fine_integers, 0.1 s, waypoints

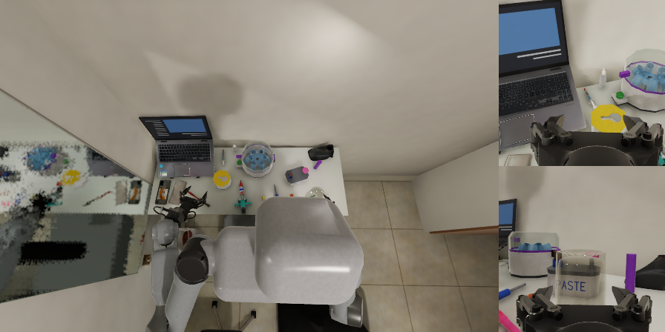R 304 -322 73, 86 51 -4, 51 -86 0, 89. L 300 322 250, 79 -23 -56, -28 -96 0, 89. Camera 29 41 1296, 36 2 -93, 2 -100 -2
30359,-32207,7272,-19568,-5419,-18879,8940,30021,32189,25012,26368,-3808,13957,8940

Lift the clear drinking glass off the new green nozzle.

31360,-31461,7374,-19706,-5252,-18792,8940,30021,32189,25012,26368,-3808,13957,8940
